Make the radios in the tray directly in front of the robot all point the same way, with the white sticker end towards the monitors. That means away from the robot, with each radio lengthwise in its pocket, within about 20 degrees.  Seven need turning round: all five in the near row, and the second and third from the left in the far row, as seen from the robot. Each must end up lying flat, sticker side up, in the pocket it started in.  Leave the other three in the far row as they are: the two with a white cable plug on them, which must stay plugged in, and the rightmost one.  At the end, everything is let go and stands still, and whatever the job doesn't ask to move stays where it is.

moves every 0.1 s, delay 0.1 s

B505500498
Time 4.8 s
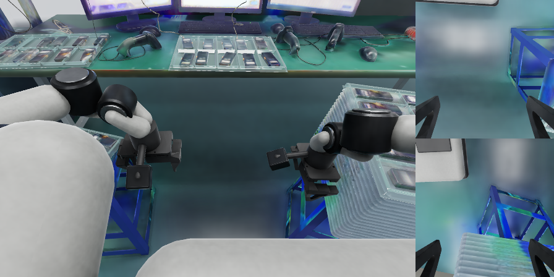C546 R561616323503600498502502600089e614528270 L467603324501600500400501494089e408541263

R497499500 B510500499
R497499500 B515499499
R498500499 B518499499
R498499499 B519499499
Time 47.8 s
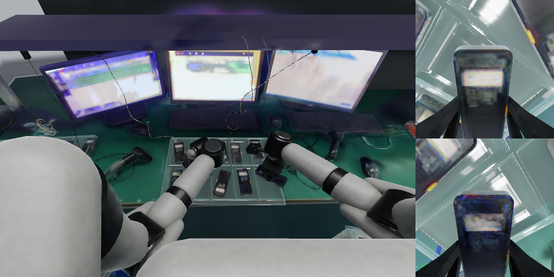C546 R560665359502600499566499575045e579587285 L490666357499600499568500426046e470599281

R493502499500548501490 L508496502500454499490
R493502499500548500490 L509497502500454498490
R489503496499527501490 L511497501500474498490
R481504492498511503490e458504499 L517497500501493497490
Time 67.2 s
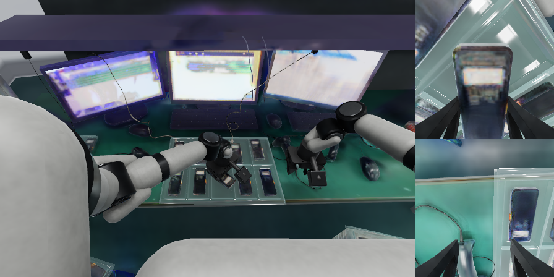C546 R574647351501600501400500502052e603566282 L511664359497600503439500421046e456580295

L505502493498449498490e522525486
L507500495498449498490e530522490
L509500494499450498490
L509500494499450498490
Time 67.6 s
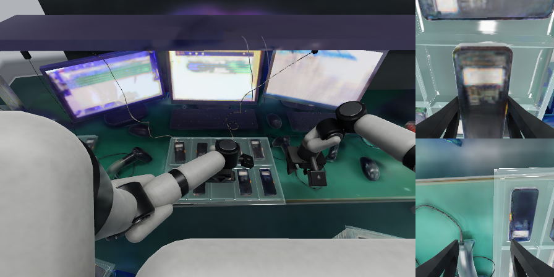C546 R574647351501600501400500502052e603566282 L511664358498600501510501401046e465588290

L508500496499449498490
L508500498500449498490
L511499497500450498490
L513500494499450498490
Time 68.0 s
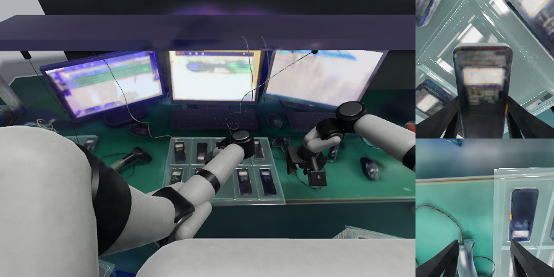C546 R574647351501600501400500502052e603566282 L510664358499600501577502436046e484591289

L515501493498450497490
L519499493499472496490
L520495498500491496490e521488499
L509496501
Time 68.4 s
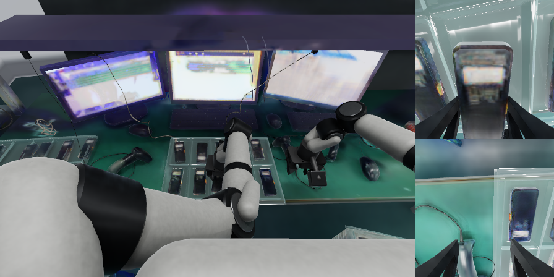C546 R574647351501600501400500502052e603566282 L512665356499600499599501484046e507587287

L502499501
L502500501
L503500501
L502499501
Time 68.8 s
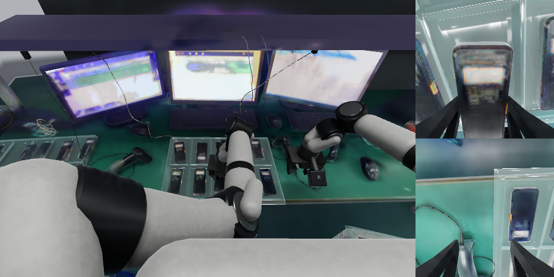C546 R574647351501600501400500502052e603566282 L512666355500600498599500485046e508586286

L502498502
L502499501
L502498502
L501498502
L500499501
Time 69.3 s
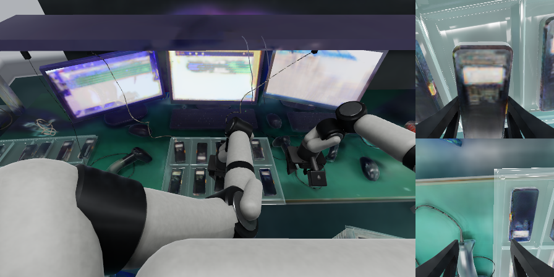C546 R574647351501600501400500502052e603566282 L513665356500600499599500485046e508586287

hold
hold
L501505499500492499490
L501509499500484499490
L497510499500488501490
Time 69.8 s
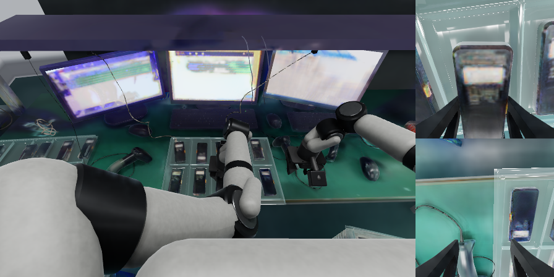C546 R574647351501600501400500502052e603566282 L514667355502600499600498492046e508586287

L498506503501497501490
L500506502
L498506500
L498504500
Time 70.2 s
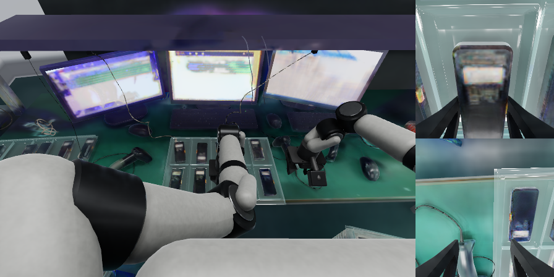C546 R574647351501600501400500502052e603566282 L514671356502600500600498498046e507585289

L499503500e493501502
L498504501e492501503
L495505500
L497503501
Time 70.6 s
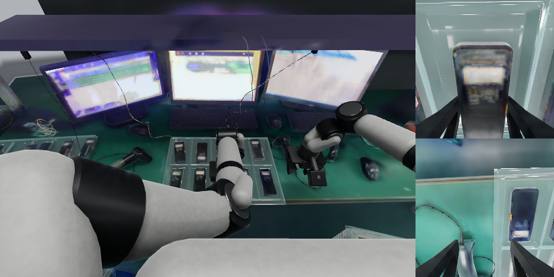C546 R574647351501600501400500502052e603566282 L514672356502600499600498498046e505585290

L497503500
L497503500
L497503499
L497503499
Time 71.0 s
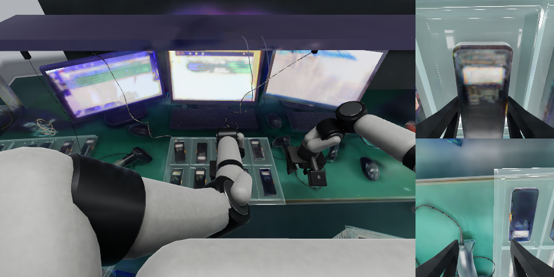C546 R574647351501600501400500502052e603566282 L514672356502600499600498498046e505585290

L497502500
L497502500
L497503499
L497503499
L497503499
L497503499
L497502499
L497502499
L497502499
L497501500
L497501501
L497501501500500501514
L497501501500500501507
L497502499500499501506
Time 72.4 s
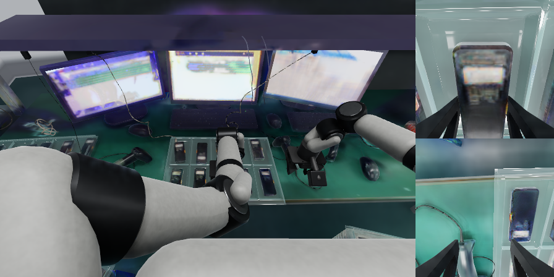C546 R574647351501600501400500502052e603566282 L514673357501600500600499498049e504584291

L499500497
L500499498
L501499499
L501491499
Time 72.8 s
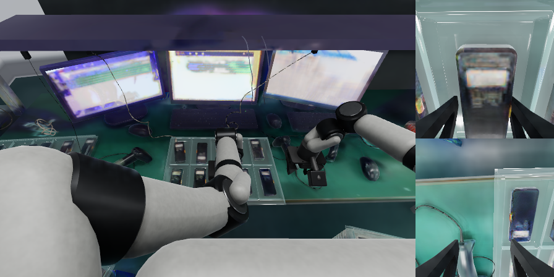C546 R574647351501600501400500502052e603566282 L512673357500600501600500499052e504585290

L501483500
L501482500500509499500
L502485498500517499500
L496495496500534501500
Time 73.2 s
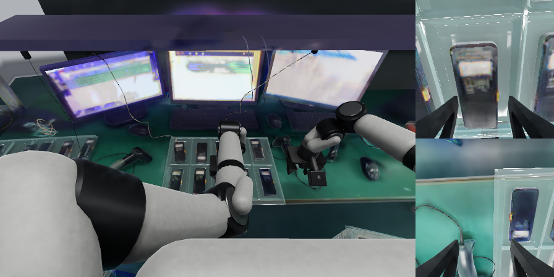C546 R574647351501600501400500502052e603566282 L515666358502600501599499490052e502587289

L492502496499548502500
L483504499499552504500
L477501505501551504500
L483498507501552502500
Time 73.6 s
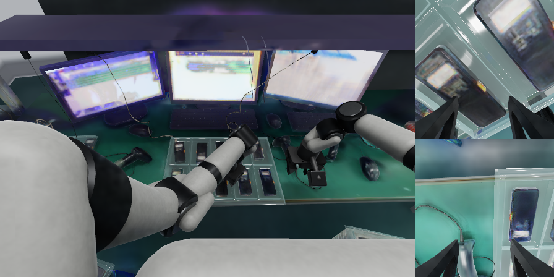C546 R574647351501600501400500502052e603566282 L517667354502600499571498429052e480587293

L487496506501552502500
L490495506501552502500
L492496504501553501500
L493496504501553501500
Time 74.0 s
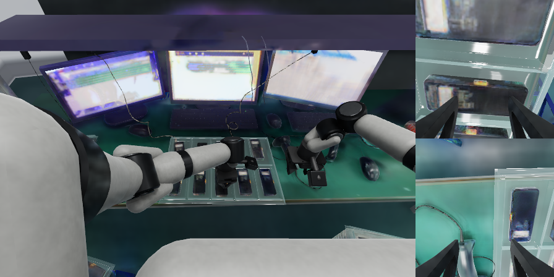C546 R574647351501600501400500502052e603566282 L515667355501600498500498400052e465575299

L493496504501552502500
L493497503501553502500
L494498502501553502500
L493499502501553502500
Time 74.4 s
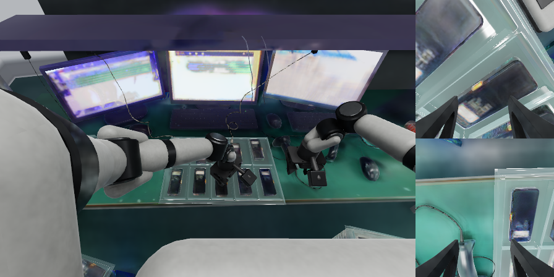C546 R574647351501600501400500502052e603566282 L515666355501600499429500430052e461567302

L496499502501553501500
L505496500500537500500
L509493501501520500500
L507493501501513500500
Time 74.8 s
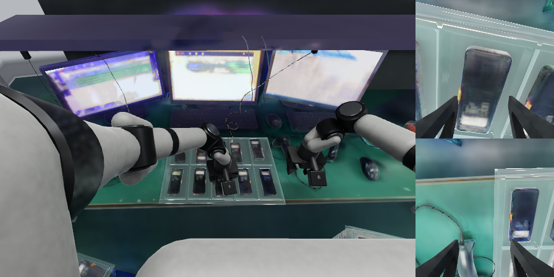C546 R574647351501600501400500502052e603566282 L512667354498600499401498484052e467563305

L502498501500507500500
L499502502
L500504502
L502502500
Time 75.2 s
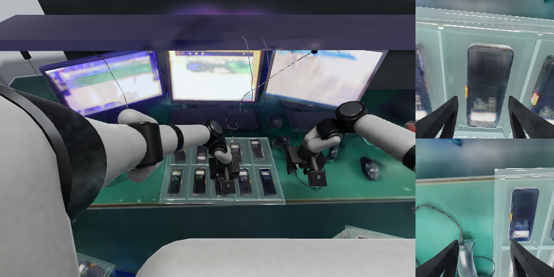C546 R574647351501600501400500502052e603566282 L513666356498600501400498492052e469562305

L502500499
L501500498
L501501498
L501500498
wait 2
B506500500
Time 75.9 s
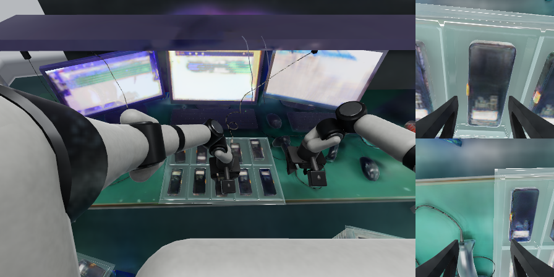C546 R574647351501600501400500502052e603566282 L513667356498600501400498492052e470563305

B510500500
B515500500
B518500500
B519500500
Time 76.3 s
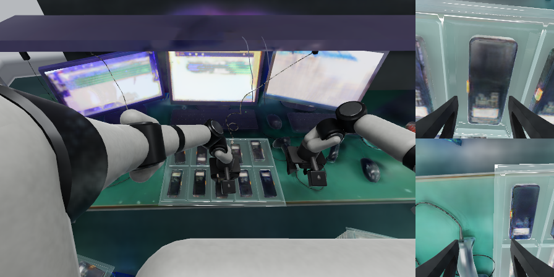C546 R576646351501600501400500502052e605564283 L515665356498600501400498493052e472561306

B519500500
B519500500
B519500500
B519499500
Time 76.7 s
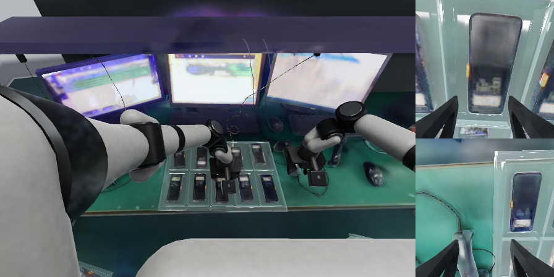C545 R575645352501600501400500502052e604563283 L515664357498600501400498493052e471560307

B519499500
B519499500
B519499500
B519499500
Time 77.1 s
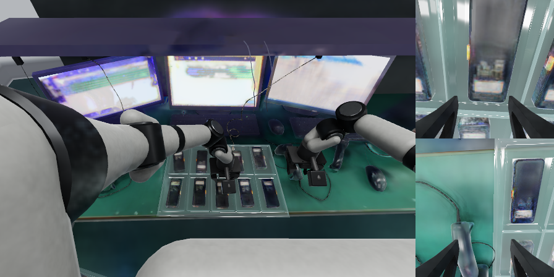C546 R574646352501600501400500501052e604564284 L514665357498600501400498492052e471561306

B519499500
B519500500
B519500500
B519500500
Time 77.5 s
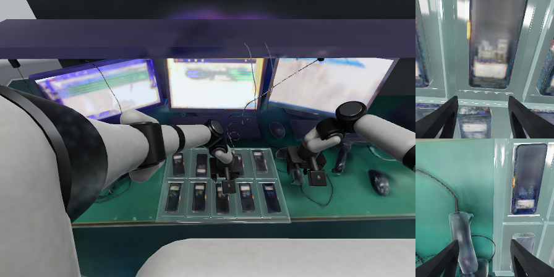C546 R575647354501600501400500501052e605566286 L515667359498600501400498492052e472563308

B519500500
B519499500
B519499500
B519499500
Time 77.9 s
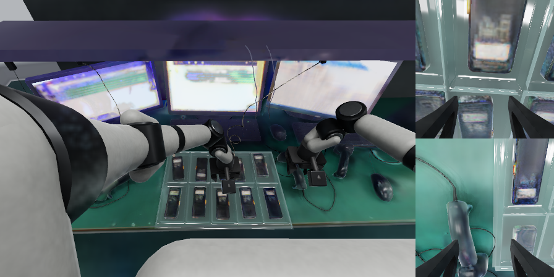C546 R578644351501600501400500502052e607563282 L518664356498600501400498493052e474560306

B518499500
B518499500
B518499500
B519500500
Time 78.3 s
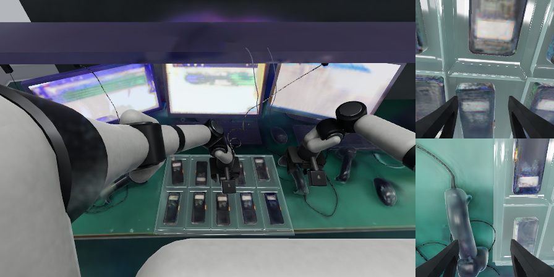C545 R576645352501600501400500501052e605563284 L515664357498600501400498492052e472560306

B519500500
B519500500
B519500500
B519499500
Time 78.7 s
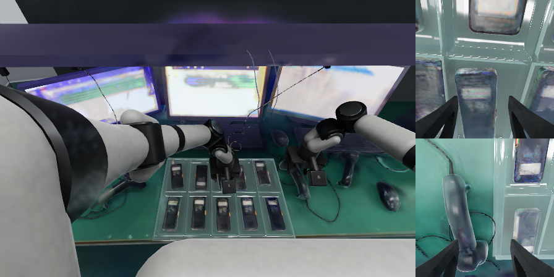C546 R575644354501600501400500502052e604562285 L515663359498600501400498493052e471559309

B519499500
B519499500
B519499500
B519499500
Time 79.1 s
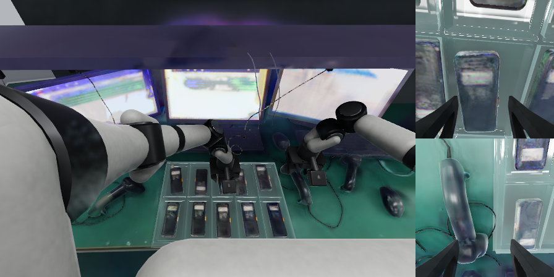C546 R571648354500600501400500500052e601567286 L511668358498600501400498491052e468564307

B514499500
B509500500
hold
hold
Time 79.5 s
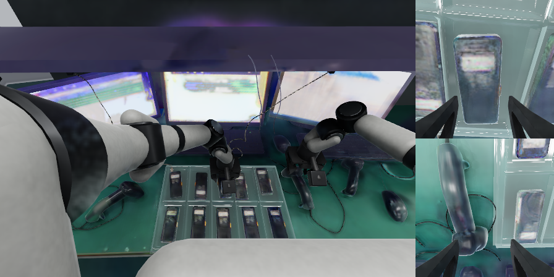C546 R580647348501600501400500502052e609565280 L520666354498600501400498493052e476562303

hold
hold
L500502499501499500511
L501504498501498500511
L499507498500498500506
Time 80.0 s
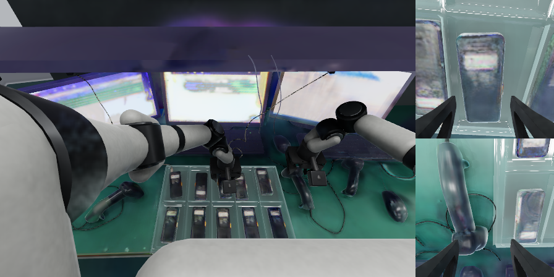C546 R580647348501600501400500502052e609565280 L520666354499600501400499493058e476563303

L498508497
L498508499
L502505500
L503504500
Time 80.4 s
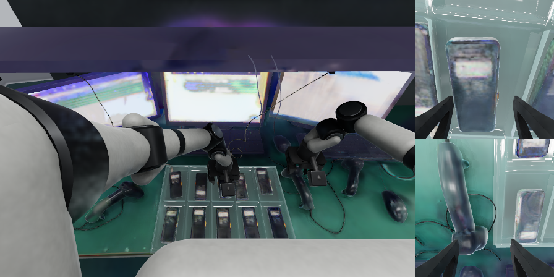C546 R580647348501600501400500502052e609565280 L519669353498600501400498491061e477564303

L501504500
L500502500
hold
hold
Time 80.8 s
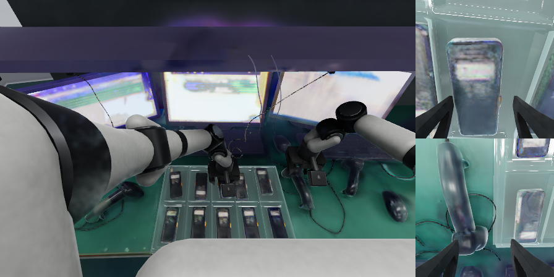C546 R580647348501600501400500502052e609565280 L519670353498600501400498491061e478564303

hold
L501502500
L502504500
L500505499
L500504499
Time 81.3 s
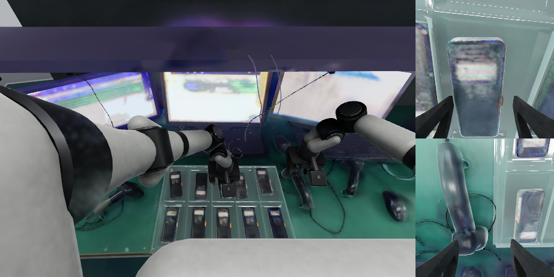C546 R580647348501600501400500502052e609565280 L519671353498600501400498491061e479565302

hold
hold
hold
hold
